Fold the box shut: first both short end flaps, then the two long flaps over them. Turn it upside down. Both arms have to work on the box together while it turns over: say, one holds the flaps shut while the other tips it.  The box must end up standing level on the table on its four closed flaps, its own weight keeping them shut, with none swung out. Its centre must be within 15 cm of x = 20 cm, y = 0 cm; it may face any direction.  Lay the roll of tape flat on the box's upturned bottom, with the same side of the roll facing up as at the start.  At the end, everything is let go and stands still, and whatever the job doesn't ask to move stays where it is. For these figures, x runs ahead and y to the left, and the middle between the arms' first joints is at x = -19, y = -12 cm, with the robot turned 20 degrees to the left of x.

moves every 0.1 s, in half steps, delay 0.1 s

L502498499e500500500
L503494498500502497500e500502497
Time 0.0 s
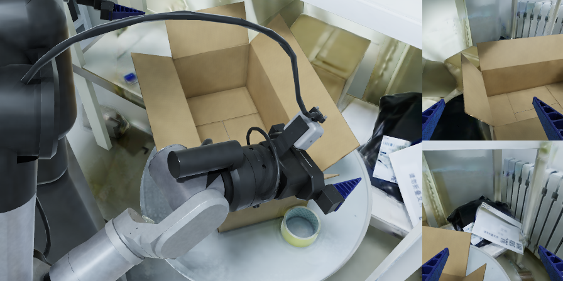C553 R554648352586526543545499411104e437640289 L461650464596526508508501400103e344589440

L508490494499502496500e499506496
L511484491500504493500e500510493
L513478487500506493500e500512493
L516474485498506491500e500512490
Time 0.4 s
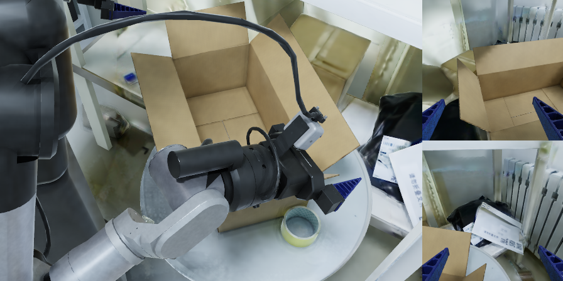C553 R554648352586526543545499411104e437640289 L463648463597523505505500400103e344590440

L517472479500508490500e500516490
L516472475500510490500e500518487
L517474472498510491500e502522486
L517476469498512491500e502524486
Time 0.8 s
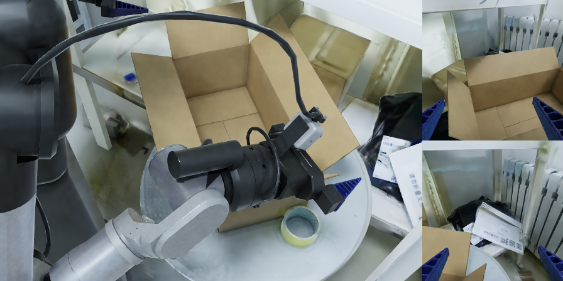C553 R554648352586526543545499411104e437640289 L466643458598517498499499400103e344593437

L514480469498512494500e503524485
L512488470499512498500e503526485
L511494469500512500500e505526484
L509500473500512503500e505528484
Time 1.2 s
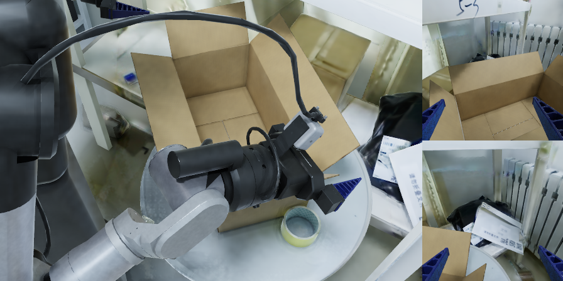C553 R554648352586526543545499411104e437640289 L468640451598515489489497401103e344598434

L506506475499510506500e507528482
L505512481499508508500e508528484
L505520486499506511500e508528484
L504526495500502513500e509528483
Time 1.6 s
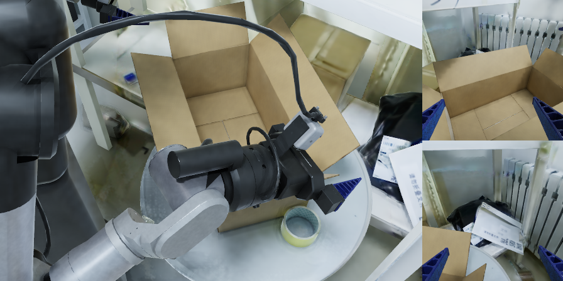C553 R554648352586526543545499411104e437640289 L469643446596521482483495402103e346604430

L500530500501498514500e509526483
L499532508501496517500e509524483
L497534515501494517500e512526486
L497532522501492517500e512524486
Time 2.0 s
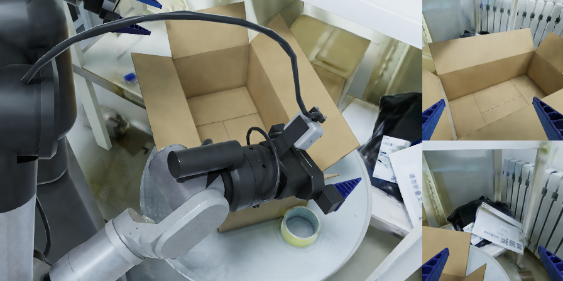C553 R554648352586526543545499411104e437640289 L469651446593534483485493401103e348609427

L495532526501488517500e512522486
L493528530502486516500e511520484
L492526532501486514500e510518487
L493522533501486512500e510516490
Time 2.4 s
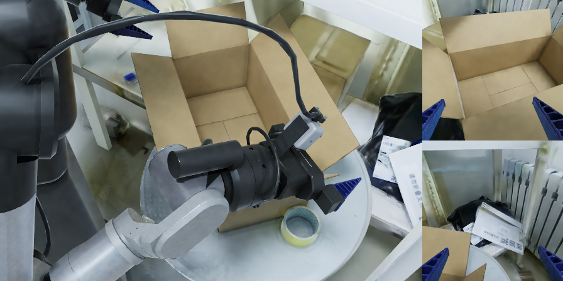C553 R554648352586526543545499411104e437640289 L467659453588547493497492400103e350614424

L493520530500486510500e508514491
L493516528500486510500e508512491
L494510522500488507500e507510492
L497506515501492504500e505506494
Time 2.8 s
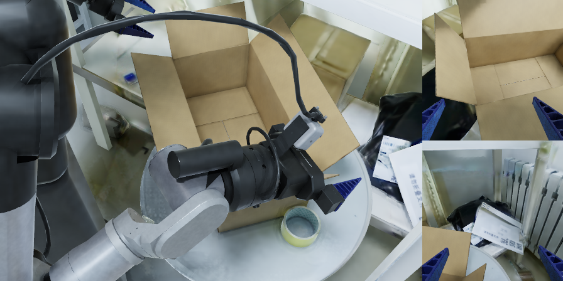C553 R554648352586526543545499411104e437640289 L465663459585553501506492401103e352616423

L497504510e503504498
L499500506e502502499
hold
hold
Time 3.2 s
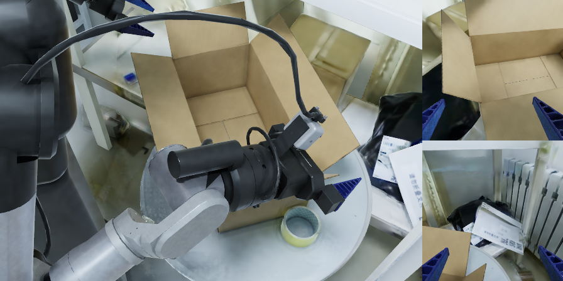C553 R554648352586526543545499411104e438640288 L465663460584554503509493401103e352617422

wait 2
R503508523490486500500
R506516548480472500500
R509516558477468500500
R508516557478468501500
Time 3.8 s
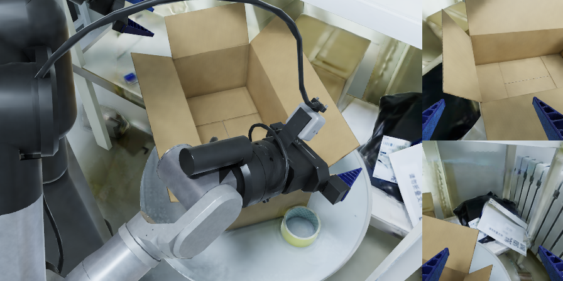C553 R554650358580530551556491418104e446638284 L465663461584554503509492401103e352617422

R510518556478468501500
R510518556476468501500
R510518556476468501495
R510516556477468500495
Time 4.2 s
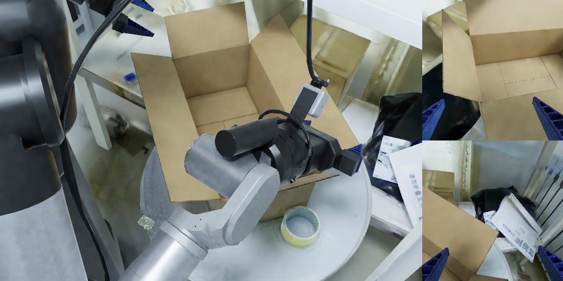C553 R556654371564542564576478439102e467631279 L465663461584554503509492401103e352617422

R510518553477470500495
R509518554477468500500
R510518556477468500500
R513518553477470500500
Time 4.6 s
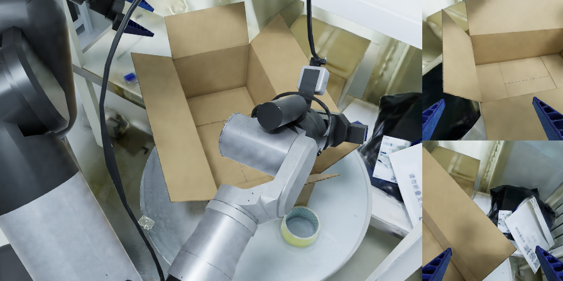C553 R557658383548554570588470463098e485623283 L465663461584554503509492401103e352617422

R510518553477470500500
R512516551476470501500
R511516554476468501500
R513516556477468500500
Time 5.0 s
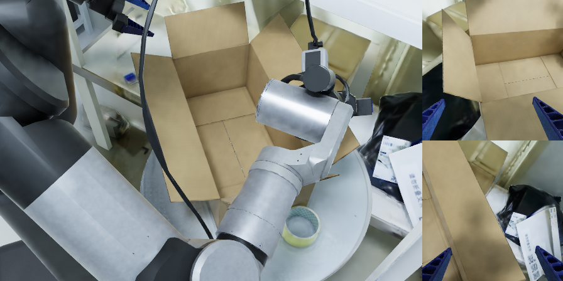C553 R558662393533565569593467487098e497616291 L465663461584554503509492401103e352617422

R509510528487484500500
R508508524488488501494
R505514529484482502494
R508506537487482500500
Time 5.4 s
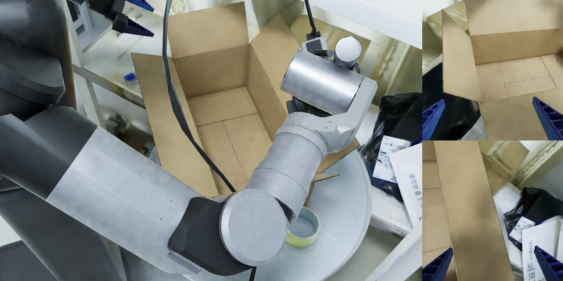C553 R560665400522573565594466506094e504612302 L465663461584554503509492401103e352617422

R506506518493490500500
R503506513494492502500
R504508515493490500500
R503504518493490500500
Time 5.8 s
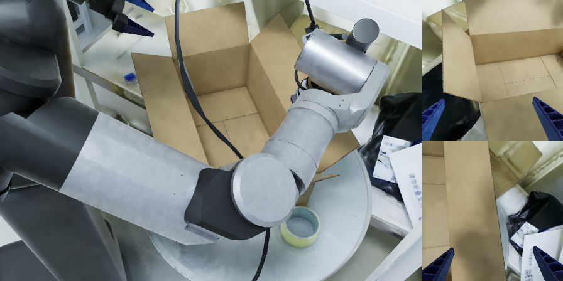C553 R561666404516577562593467517092e507609311 L465663461584554503509492401103e352617422

R503504513493492500500
R503504513494494499500
R501506514496492501500e509478526
R501506514494492502500e511474527
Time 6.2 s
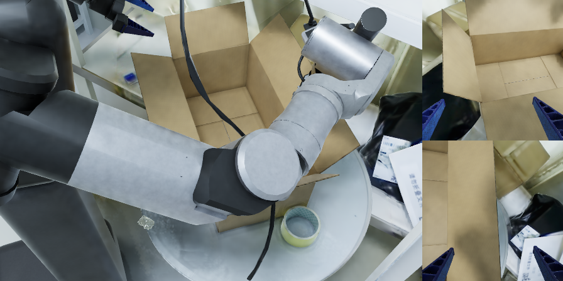C553 R561667408512579560592468524092e508606317 L465663461584554503509492401103e352617422

R506502505494496499500
hold
hold
hold
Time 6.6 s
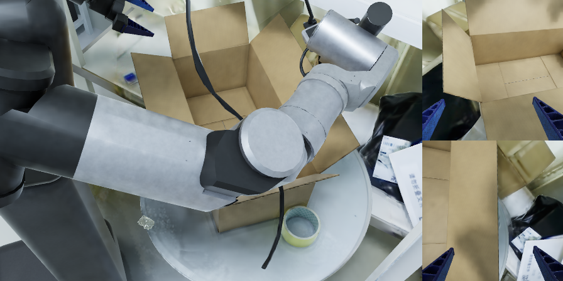C553 R561667409510581558591469527092e509604321 L465663461584554503509492401103e352617422

hold
R497528510
R495556519500500497500
R493564518
R495568514500500497500
R497568515 Le491488512
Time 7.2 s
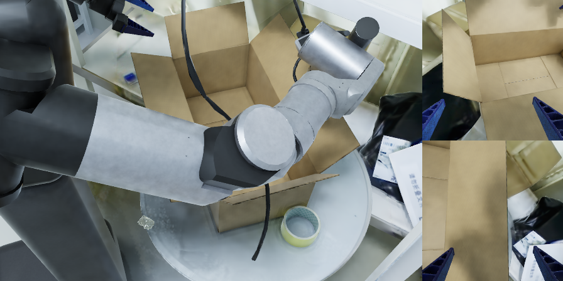C553 R560677413511580559590467527092e507607325 L465663461584554503509492401103e352617422

R493568513499502498500 Le491486514
R483526501499500498471
R471490492499500498471
R462480486497498510460
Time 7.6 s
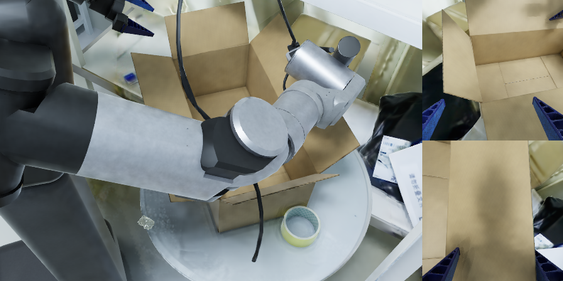C553 R558685415513580559590466526072e506608327 L465663461584554503509493401103e351616423

R447486487493496523471
R459484489493500523460
R470478493496500518473
R477486493497500512475
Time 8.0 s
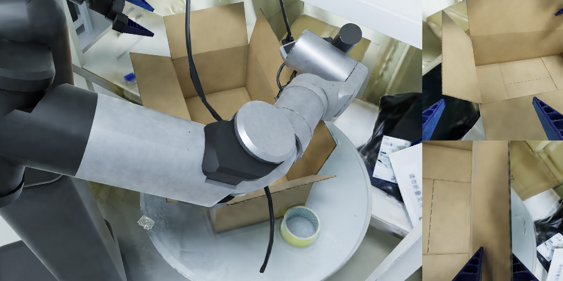C553 R549682412501583555594480528020e508606324 L465663461584554503509492401103e351616424

R486490495499500508486
R466492496495500519500
R441496492490502533500e504486522 Le495492506
R433496488495502519500 Le495492506
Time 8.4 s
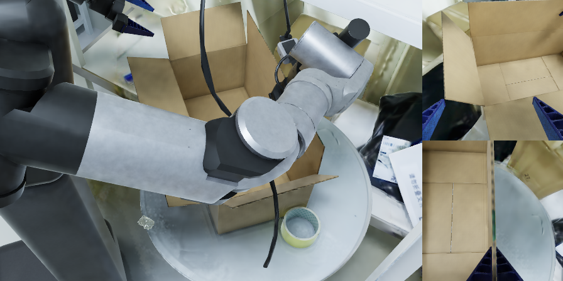C553 R541681410489585552596495529003e508605324 L465663461584554503509492401103e351616424

R437498477
R454502482
R451504479501498502498 L500500500500500500460
R448502465500504500498 L500500500500500500460
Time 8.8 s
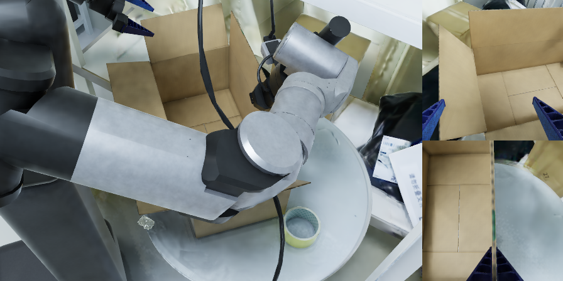C553 R531680407486585551596500527003e509605317 L465663461584554503509492401096e351615425

R457504473 L500500500500500500460
R464502467501500502498 L500500500500500500460
R470500448 L500500500500500500460
R480504435500504500498 L500500500500500500460
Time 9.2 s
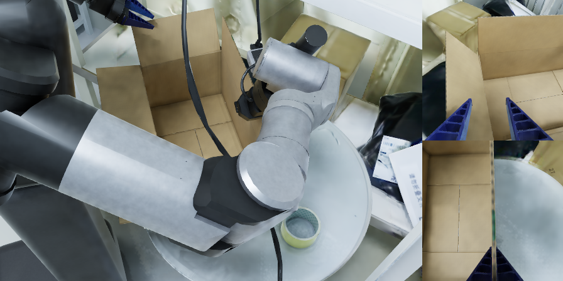C553 R523680397487585551597500524003e507605305 L465663461584554503509492401026e351615425

R492500440 L500500500500500500475
R507500444500504500498 L500500500500500500493
R514500446e484502457
R519498450500504500498e484502462
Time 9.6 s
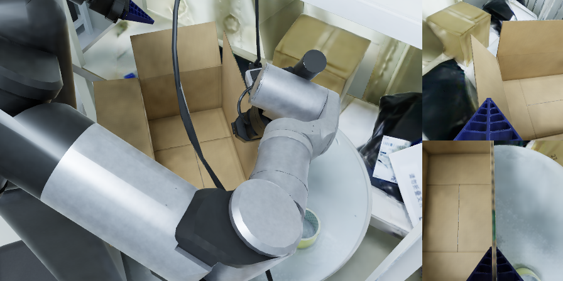C553 R523680387488585551597500522003e505604294 L465663461584554503509492401000e351615425

R521498451
R523498475500502500520
R525500496500502500520
R543496510502500499528
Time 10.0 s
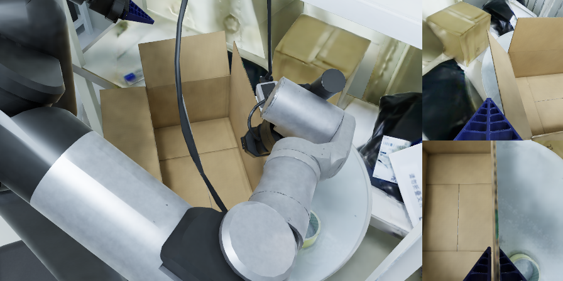C553 R527681379489585551598500521015e504604289 L465663461584554503509492401000e351615425

R561494514502500499516
R545470493500508500500 L505512504497504502500
R519446473500512500500 L510524507493506508500
R508442468502508499500 L512526509492508509500
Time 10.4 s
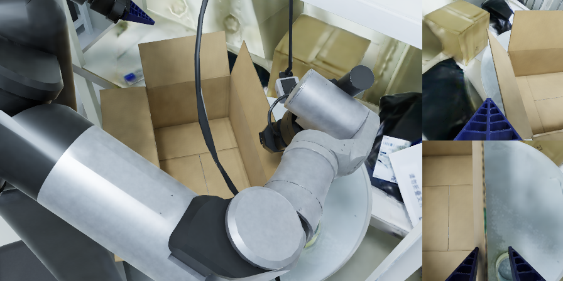C553 R536677379490585552598500518036e505602292 L465665461583556501507491401000e351615427

R502464483 L509514508496506505500
R501476482503506500464 L506516508498504504500
R499476478503508500464 L506520505496504505500
R501478479503508500479 L505520504495504504500
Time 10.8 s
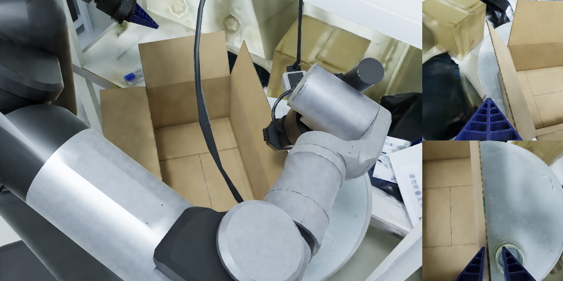C553 R536669374493584553599500513011e504598286 L467669463581559496504488401000e354617434

R499482486503506500500 L505514504495504504500
R499486486 L502512503
R500486490503504500500 L504508502498502501500
R501490492e489504486 L503508500497504502500
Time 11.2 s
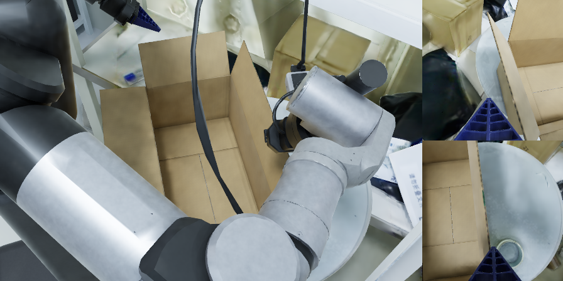C553 R537665371495584555600500509000e503595281 L468672464579561493503485401000e356618438

R501492492502502499500e490506487 L503508500
R500492493502502499500 L504508502
R501492492 L503506500498502501500
R501492492502504499500 L503506500
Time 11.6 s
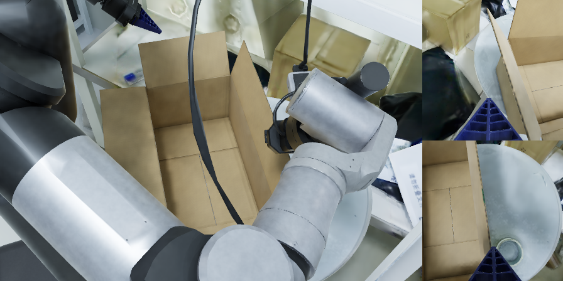C553 R537663369496583556600500508000e501595279 L468674464578562491501484401000e357619440

R499496496
hold
hold
hold
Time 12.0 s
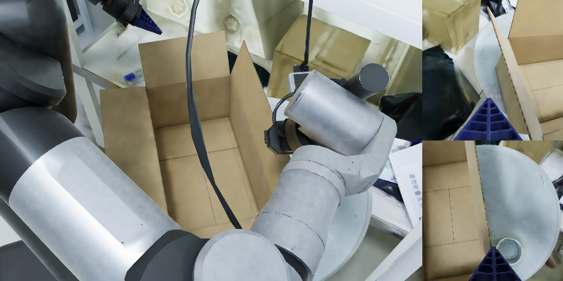C553 R537663368497583556600499506000e500595278 L468674464578562490501484401000e357619441

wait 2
R499500498e499502498
R493502498502502503500e492508493
R486508495506504505500e486514488
R480512490509506508500e477520480
R475514484510508510500e471526475
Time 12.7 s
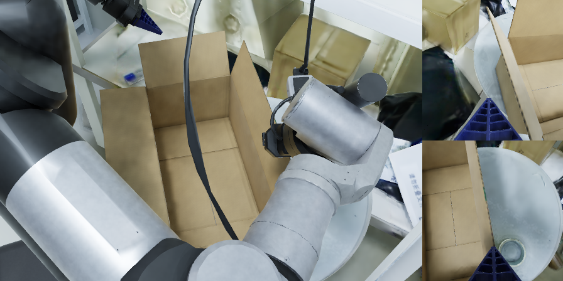C553 R534664367496580559600502503000e497598275 L468674464578562490501484401000e357619441

R474514479510512510500e461528469
R471514475511514511500e453528465
R473514468511516511500e446528463
R474514459511520511500e438526459
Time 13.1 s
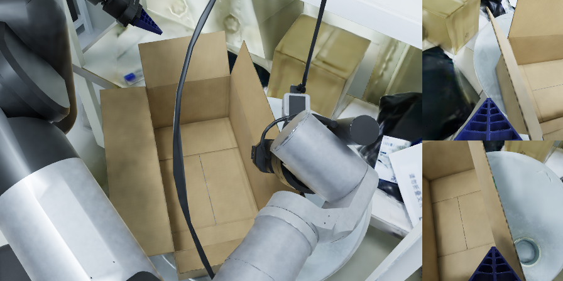C553 R530666362496576565599509495000e490602270 L468674464578562490501484401000e357619441

R474512452510522510500e430520458
R473512445509522508500e424514457
R474510437508524507500e422506457
R476508430505524506500e418498459
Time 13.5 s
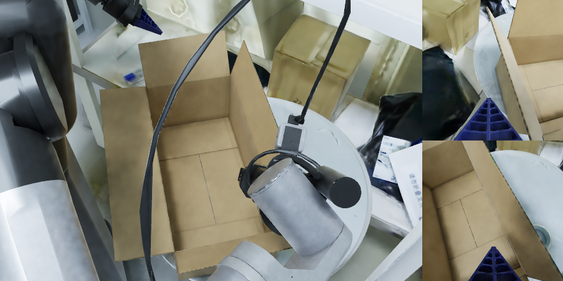C553 R525669352503571570597516480000e476606261 L468674464578562490501484401000e357619441

R476506425501524504500e422490464
R476504423498522504500e422482467
R475504421495520504500e425476472
R476500423494520502500e429472476
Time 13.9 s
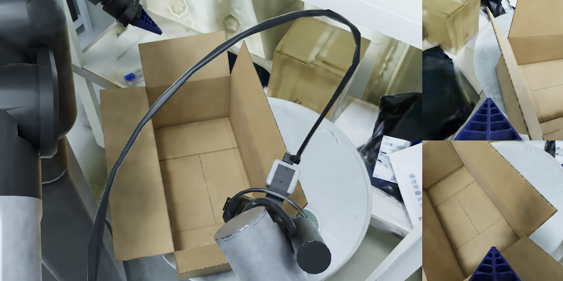C553 R520670336512571569592519464000e459604254 L468674464578562490501484401000e357619441

R474498427493518500500e433468478
R476498433493516500500e442466484
R478496441493514500500e450466488
R479494450493510500500e460468490
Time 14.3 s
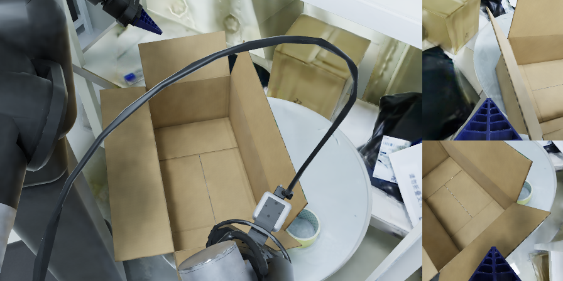C553 R516670321520575563586517452000e447597250 L468674464578562490501484401000e357619441

R482496461493508500500e470474493
R487496470496506501500e478480497
R492498483e489488499
R498498494e497496500
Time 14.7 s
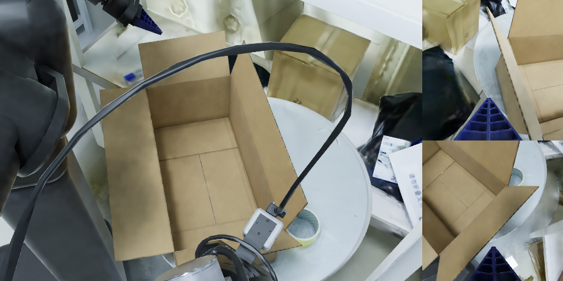C553 R512669314523577559583516447000e441592248 L468674464578562490501484401000e357619441

hold
hold
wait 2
R498530504 L510512493497502502500
R496560508 L516524485496504505500
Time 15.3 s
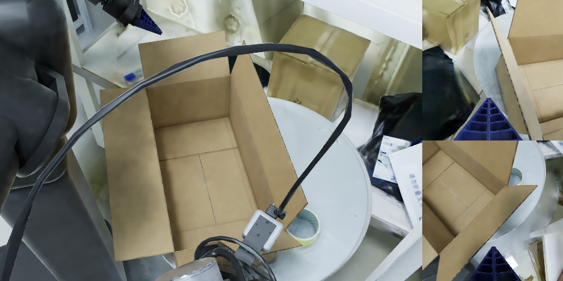C553 R512670314523577559583515447000e440592249 L469675464578562490500483401000e358620441

R496562511498498501500 L518524484496504505500
R491538534502502503500 L519512463
R489520559506508505500 L521500441497504502500
R490508546505504504500 L516494452
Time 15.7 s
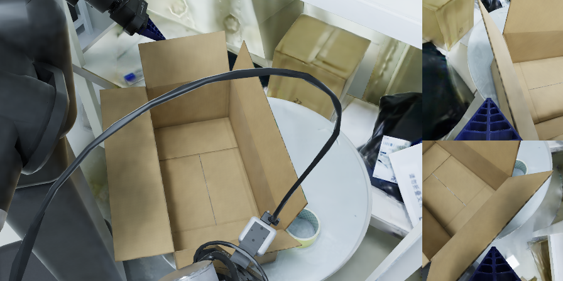C553 R510681320523577559581518444000e443598250 L473679456575565486499480402000e361623441

R492496549504504502500 L514490456
R489492561504508505500 L513490442
R485488572506506505500 L516486429497502500500
R485500569508508507500 L513498432
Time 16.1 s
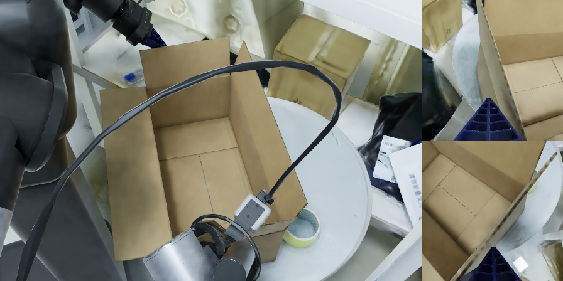C553 R509680329524577560578522441000e444602252 L475677447575565485498480402000e362626436

R485510572508508507500 L515508431497504500500
R485512572508508507500 L514512429
R487524565509510508500 L514526439497502500500
R488538560509510508500 L513540442496502501500
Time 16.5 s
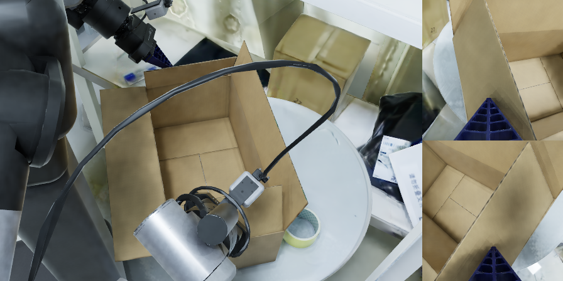C553 R506682343524575562572529437000e445612257 L478680433574565483496479402000e364630429

R488544550507510510500 L509546450
R490552540509512511500 L510550460496502501500e508506504
R493562533510516513500 L506560468e509504521
R493564528510516513500 L503566475500504503500
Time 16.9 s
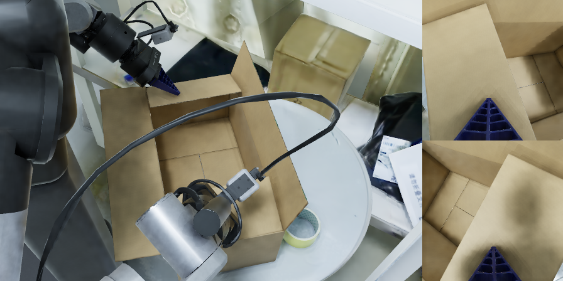C553 R504692352525573564563538433000e443622264 L481690424574564481496476403000e366632425

R510510513505516514500 L485526504498508497500
R524458499502520516500 L471486538496508491500
R539432498501518512500 L463478556498506491500
R536434498500518513500 L463478554498506491500
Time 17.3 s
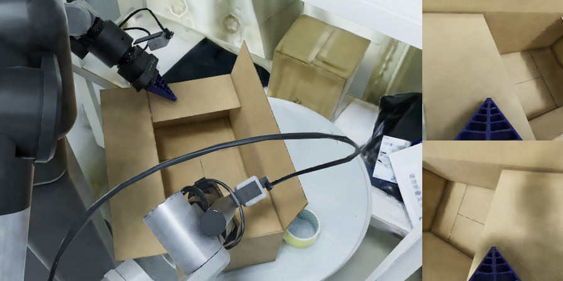C553 R506692354525573563548547426000e443627268 L477693425575561474489473404000e364627436

R536432498500518513500 L461478555498506491500
R534432499501518512500 L461480555498506491500
R537434499500518513500 L460482553498508491500
R539434498500518513500 L457484553498506491500
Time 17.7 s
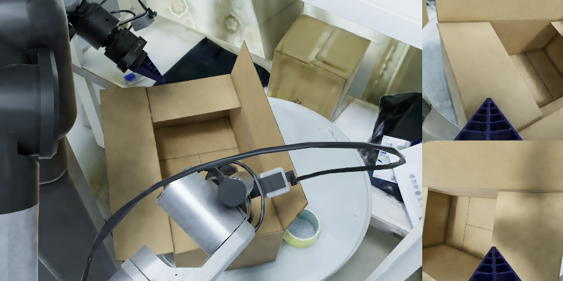C553 R513678353524577559528552420000e451626268 L469686436579552467480471406000e359615449

R539438498500518510500 L459486549498504491500
R548454504501518512500 L453506534499504488500
R562462508501520514500 L443526521499506486500
R560472507501518512500 L445530514499502488500
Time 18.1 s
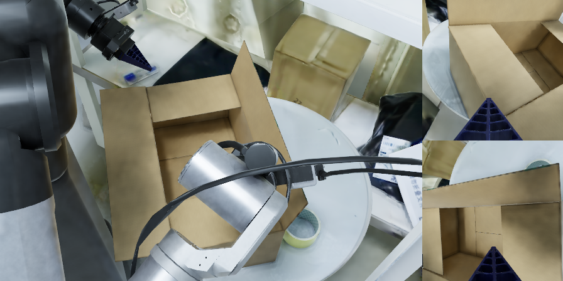C553 R521669353524579556513555417000e461626270 L461686442581545463473473408000e356615445

R559478508500516510500 L447534513500500490500
R560484509500518513500 L442538504500504487500
R565482513501518512500 L440544503500504487500
R539490508500512507500 L465528504500500493500
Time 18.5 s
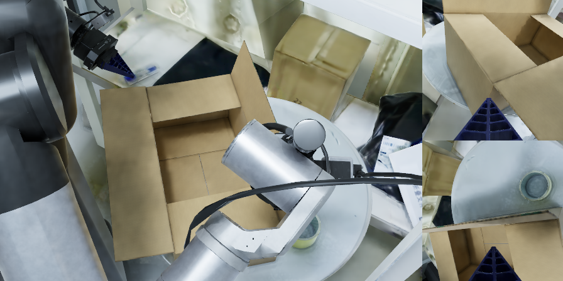C553 R534664354525581553497555417000e474625275 L449693442584537459466476409000e357620436

R539494508502512509500 L466528501500500493500
R552496508501518514500 L454532492500506487500
R559492511501520514500 L447540493499504488500
R540520510503518513500 L472528471500500493500
